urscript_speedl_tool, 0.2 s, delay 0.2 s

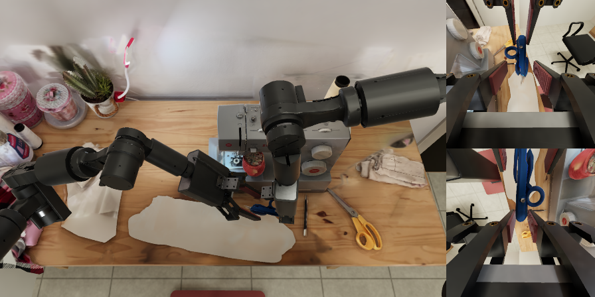R 159 787 237, 18 98 -2, 15 -1 99, 23. L 82 791 255, 72 68 -15, -20 0 -98, 50. Camera 1050, 0 88 47, 100 0 0

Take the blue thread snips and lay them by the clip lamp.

speedl(in_tool([0.004, -0.001, -0.006, 0.00, 0.00, 0.00]), a=5) # right
rq_move(255) # right
speedl(in_tool([0.000, 0.002, 0.000, 0.00, 0.00, 0.00]), a=5) # left
rq_move(255) # left
